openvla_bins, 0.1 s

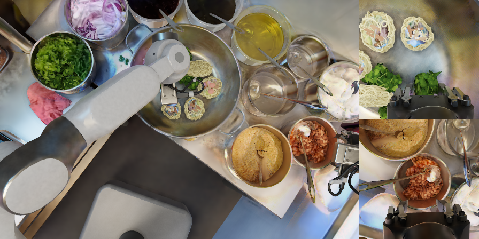R 414 79 809, 8 -1 100, 16 -99 -2, 59. L -52 -129 944, -9 -1 100, -99 10 -9, 45. Camera 949, 8 -9 -99

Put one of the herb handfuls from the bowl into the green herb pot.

128 128 128 128 128 128 171 128 128 128 128 128 128 115
